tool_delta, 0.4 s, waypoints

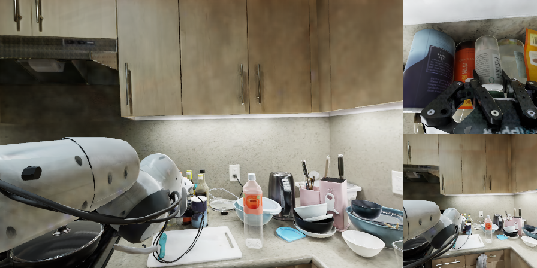R -127 405 1008, -1 71 71, -100 1 -2, 37. Camera 493, 0 1 100, 100 3 0

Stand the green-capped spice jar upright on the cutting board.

R548450432501501502463
